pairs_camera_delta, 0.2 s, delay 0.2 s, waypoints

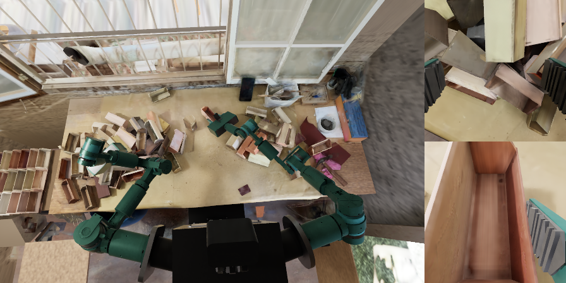R 2 -140 1306, -47 -36 80, 78 -60 19, 50. L -456 75 1069, -4 1 100, 70 -71 3, 80. Camera 1250, 0 -31 -95

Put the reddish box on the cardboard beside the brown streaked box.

R: position x=-25 y=-1 z=+6 rotation rx=+0.2 ry=-1.2 rz=-1.7 grip=-42
